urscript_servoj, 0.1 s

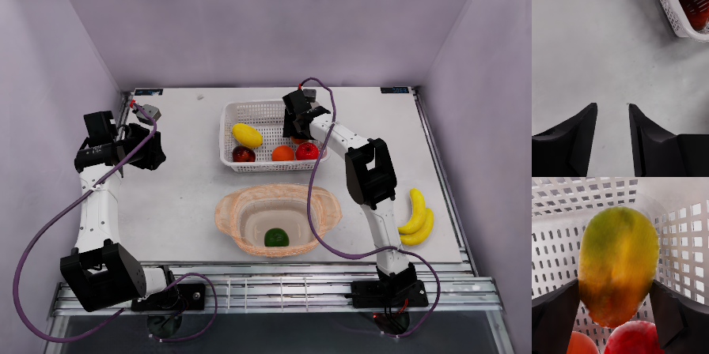R joints 26 135 112 -33 20 27, 528 -92 48, 63 -7 -77, -12 -99 0, 68. L joints 15 75 70 -43 29 28, 339 327 215, 69 -32 -65, -42 -91 1, 35. Camera -172 19 959, 50 1 -86, -1 -100 -2
servoj([0.4552, 2.3562, 1.9580, -0.5688, 0.3508, 0.4789]) # right
rq_move(49) # right
servoj([0.2668, 1.3163, 1.2249, -0.7533, 0.5092, 0.4886]) # left
rq_move(149) # left

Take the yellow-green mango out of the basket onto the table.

servoj([0.4531, 2.3895, 1.9529, -0.5391, 0.3482, 0.4669]) # right
rq_move(173) # right
rq_move(150) # left
